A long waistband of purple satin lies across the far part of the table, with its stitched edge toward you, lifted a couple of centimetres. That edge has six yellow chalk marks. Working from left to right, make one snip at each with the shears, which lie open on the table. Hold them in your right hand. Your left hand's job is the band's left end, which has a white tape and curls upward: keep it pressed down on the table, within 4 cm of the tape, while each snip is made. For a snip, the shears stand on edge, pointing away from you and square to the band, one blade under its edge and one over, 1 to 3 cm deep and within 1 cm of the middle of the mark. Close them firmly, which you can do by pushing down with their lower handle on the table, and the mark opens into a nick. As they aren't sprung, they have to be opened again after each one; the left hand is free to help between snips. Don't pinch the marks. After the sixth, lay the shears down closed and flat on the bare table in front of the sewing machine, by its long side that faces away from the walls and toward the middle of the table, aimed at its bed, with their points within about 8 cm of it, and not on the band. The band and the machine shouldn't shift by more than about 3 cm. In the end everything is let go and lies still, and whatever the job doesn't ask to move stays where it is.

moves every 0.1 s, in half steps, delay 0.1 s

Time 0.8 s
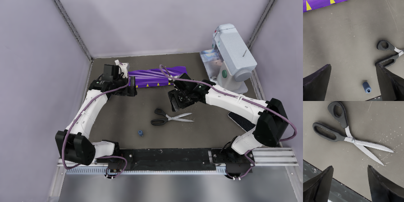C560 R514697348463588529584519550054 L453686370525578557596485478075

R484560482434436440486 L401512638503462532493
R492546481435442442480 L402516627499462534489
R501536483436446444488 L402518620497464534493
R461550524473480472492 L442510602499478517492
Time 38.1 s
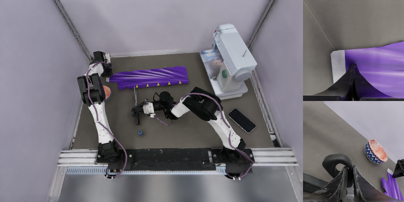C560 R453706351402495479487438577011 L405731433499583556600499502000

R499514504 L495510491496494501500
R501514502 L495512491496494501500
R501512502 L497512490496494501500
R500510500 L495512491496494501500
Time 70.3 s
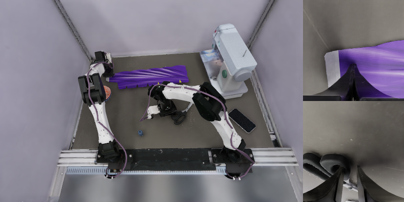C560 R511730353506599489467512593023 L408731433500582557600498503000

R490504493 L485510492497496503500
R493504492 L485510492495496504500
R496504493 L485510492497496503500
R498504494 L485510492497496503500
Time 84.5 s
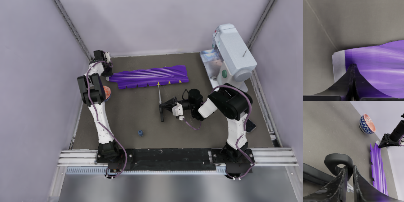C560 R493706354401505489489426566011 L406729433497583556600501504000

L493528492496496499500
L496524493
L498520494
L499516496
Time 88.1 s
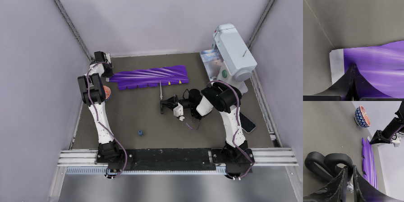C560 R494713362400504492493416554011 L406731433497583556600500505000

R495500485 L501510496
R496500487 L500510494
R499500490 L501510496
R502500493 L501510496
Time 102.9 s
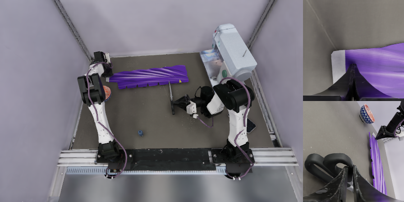C560 R510713361401505488489422561010 L405731434497582557600500506000

R502480491480498497491 L504468493502500501500
R502478472480498497491 L506424492511502503500
R503476453480498497491 L510380491518502503500
R503474441487498500491 L543336491533500492500
R502472441494498500491 L575294507553496480500
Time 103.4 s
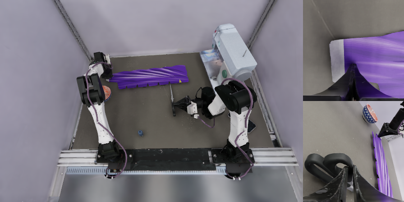C560 R511713358401505488488426567010 L406730428497585553600499507000

R514472448472500496491 L623292508563494461500
R531474457449502488491 L663304508569494444500
R545460476445506489491 L685330500567496428500
R552454487447508490491 L690350488561496416500
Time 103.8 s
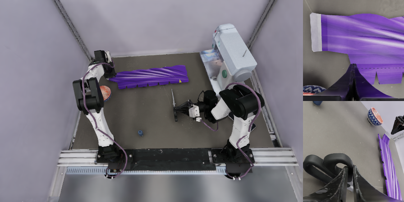C560 R514710351401507489487433574010 L422713419506579561598483512000

R554452486453508495491 L683356478552498408500
R551452481455506496491 L676350469551500404500
R530442495493502504491 L674342459544506402500
R512430511529500508491 L672342447540510401500
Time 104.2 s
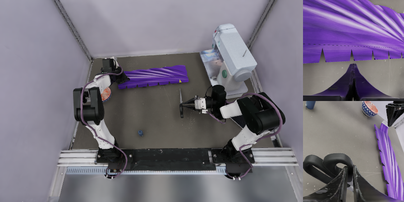C560 R522701353400508497493444583010 L448708407530568566583447517000

R499446511532496509491 L669346438531518401500
R496460507525496507491 L666354426523524401500
R497466503518496505491 L659366418514530406500
R496474499512496505491 L656374413507536410500
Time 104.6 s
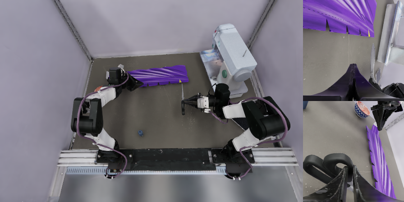C560 R523697355400506500496438578010 L471701392556553564554418520000

R498476499509496504491 L647402411507540433500
R498476499509496504491 L641426411510544455500
R497482497505496503491 L641438413517548472500
R497482497505496503491 L642448415521550479500
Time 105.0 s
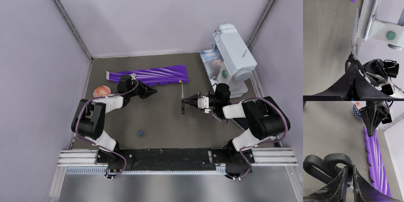C560 R523696355400505500497435576010 L492700376577544547535410526000

R498486499 L635476414524552491500
R499490498 L629504412526554503500
R498494501 L602508428526546505500
R499496502 L579502450528536502500
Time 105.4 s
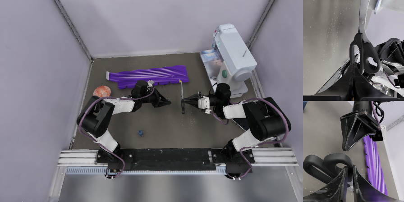C560 R523694354400504498496433574010 L511706357585548524543412522000

L550476487529520493500
R499498504 L533458513532512489500
L527444528533506484500
L527438529532506482500
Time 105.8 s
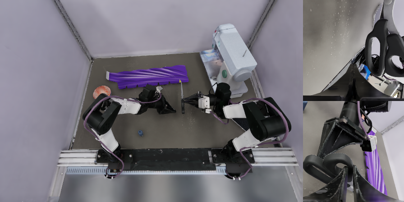C560 R523693355400504498496433574010 L515713350584553514551416518000

L527438529530506483500
L527438528530506483500
L526442526528504483500
L520452517523504485500
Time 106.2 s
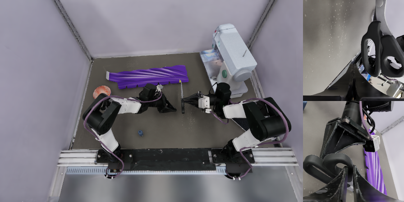C560 R523693355400504498496433574010 L517711351584551516550414513000

L514462513517502487500
L511468509514502490500
L509472508510500491500
L505480503507500494500
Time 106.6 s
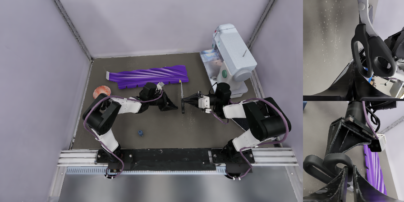C560 R523693355400504498496433574010 L518707353587547518546412507000

L502488501
hold
L497506497
L497506497
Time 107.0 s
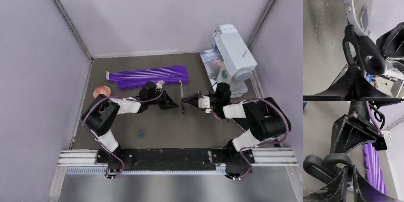C560 R523693355400504498496433574010 L519705354588543520544410503000

L497508497
L497506497
L497506497
L497506497
L497506497
L497506497
L497506497
L497506497
L497506497
L514508498
L530510497
L545512497
L553514503
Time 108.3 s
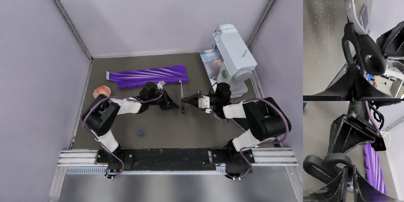C560 R523693355400504498496433574010 L521705352588544518544410505000

L541520511
L526520517
L514528521504496499500
L512536519506496498500
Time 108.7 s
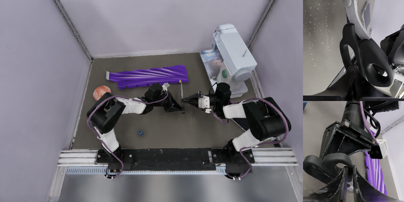C560 R523693355400504498496434575010 L526708351588545516545411506000

L513550521
L511556522
L509554522
L507550523
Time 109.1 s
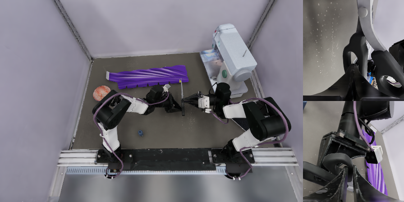C560 R523694355400504498496434575010 L527714352588545517545411506000

L504534522506496498500
L503520518
L468500511
L435484505
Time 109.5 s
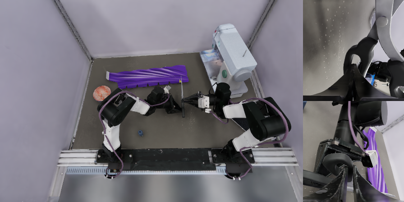C560 R523694355400504499496434575010 L528718353588545517545411506000

L413494521511494509500
L406498540520490517500
L391508568532486532500
L367528581536482546500
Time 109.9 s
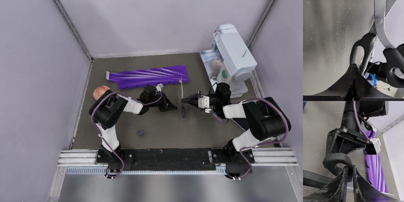C560 R523694355400504499496434575010 L516715358585546524547412504000

R499496502507498502491 L337542585537480562500
R499494504511498503491 L320546584537480570500
R498500509514498504491 L316546571532488580500
R499508511514498506491 L319540566529494583500
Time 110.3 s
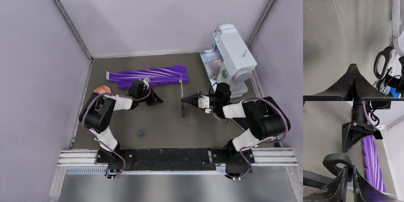C560 R523693355400503499497432573010 L494719371569559542566425497000

R500520513507498504491 L323526564523502587500
R501530512 L322518563518508589500
R503532510501500502491 L326508561509516589500
R503534510499500502491 L327504557501522589500
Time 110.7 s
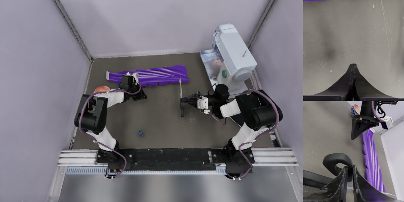C560 R522698357400502498497431572010 L470721382543574551588454492000

R502536508494500500491 L331506556493528590500
R504536505489500499491 L333518549480532589500
R505526503487500498491 L348516565482524572500
R506524500486502496491 L360506585485514556500
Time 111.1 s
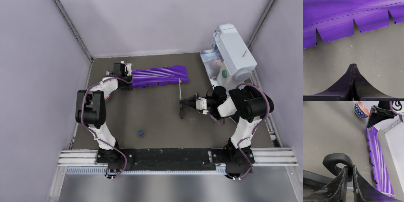C560 R522704358400502497496434575010 L447717395519584551598490482000

R508518498489502497491 L370498605496498537500
R507518496489502497491 L377494620505488524500
R507516496489502497491 L377496628515478510500
R507516496489502497491 L377496634521470500500
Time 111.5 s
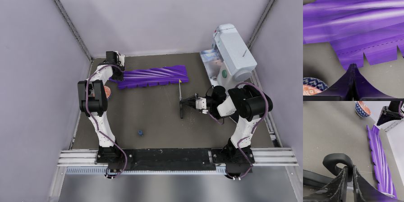C560 R522705358400503497496435576010 L429715414505585553598505483000

R507516496489502497491 L372504633526466495500
R507516496489502497491 L369506636529464492500
R507514494491502498491 L404532599518472491500
R505512494493500498491 L438556564508482491500
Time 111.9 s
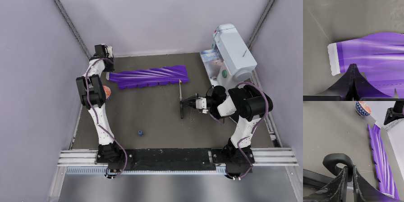C560 R522705359400503498496436577010 L410714434496578563600505500000

R502508493 L477574521496492493500
R502508493 L497578503491496492500
R500504494 L503570489490498493500
R500502494 L503568476488498493500
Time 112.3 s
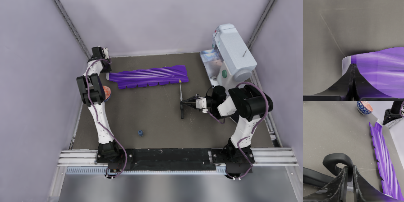C560 R523706358400504498496439579010 L404723437495579561600502506000

R500500494 L502566470486498496500
R501500496 L501564468486498496500
R501500496 L499548482491500496500
L497536490
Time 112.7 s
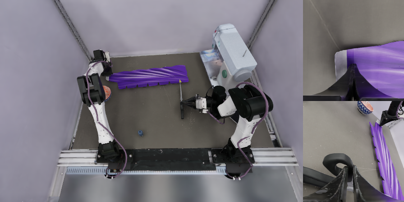C560 R523707358400504498496439579010 L405729433496583556600501506000

L497528497
L499528496
L497528497
L499528496
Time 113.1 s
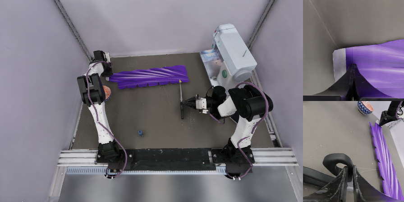C560 R523707358400504498496438579010 L405729433496583556600501506000

L499524496
L499516496
L499510496
L499510496
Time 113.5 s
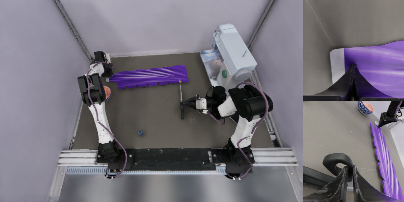C560 R523707358400504498495438579010 L405731433497583556600500506000

L499510496
L498510494
L498510494
L498510494
R500504513496500499491 L498510494
R500510527491500498491 L498508494
R501510537494500500491 L498510494
R500510548498498499491 L498510494
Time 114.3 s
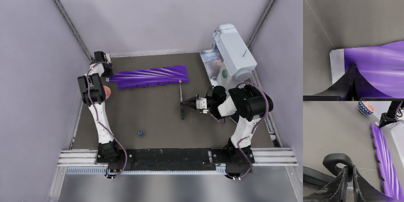C560 R523707358400504497495439579010 L406731433497583556600500505000

R501506546502502499491 L498508494
R499500538504504501491 L498510494
R499500525528504502491 L498510494
R498500521551502502491 L498510494
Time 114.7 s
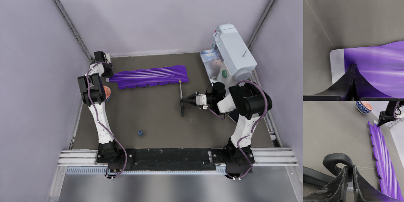C560 R523707362400504496495439579010 L406731433497583556600500505000

R500514513538502501491 L498508494
R501528502520502498491 L498510494
R506568486483506492491 L498510494
R512602471454510486491 L498510494
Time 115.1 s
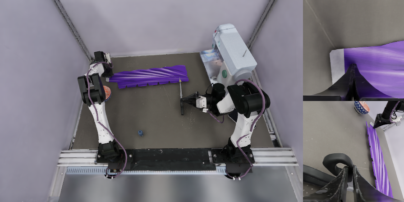C560 R523708363400504496495431572010 L406731433497583556600500505000

R518630455431514479491 L500510494
R522648441413518473491 L498510494
R523640443413518473491 L498510494
R523640443415518475491 L498508494
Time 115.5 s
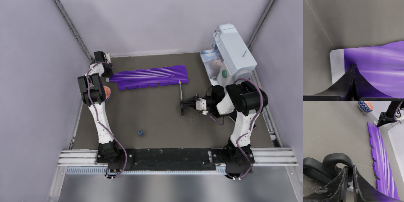C560 R524711361400505496494432573010 L406731433497583556600500505000

R514596469445514483491 L500510494
R508558491474508491491 L498510494
R503532503497504497491 L498510494
R497510511517500501491 L498508494
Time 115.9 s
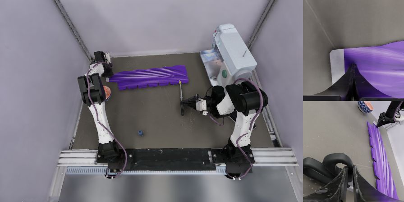C560 R524711361400505496494431572010 L406731433497583556600500505000

R498512513515502500491 L498510494
R500514513513502500491 L498510494
R500514515510504499491 L500510494
R500514515508504500491 L498508494
